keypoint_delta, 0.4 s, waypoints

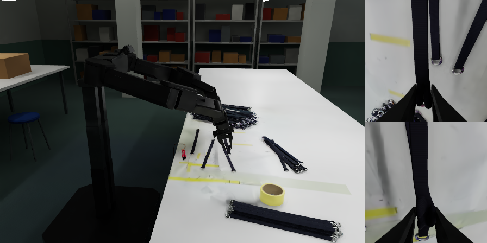R 225 610 1302, 31 95 -2, 95 -31 -5, 27. L 227 607 1562, 31 95 -3, -95 31 6, 20. Camera 691, 0 34 94, 100 0 0

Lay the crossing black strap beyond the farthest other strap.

R523519522555486499539473502 L518524521554485504539475507
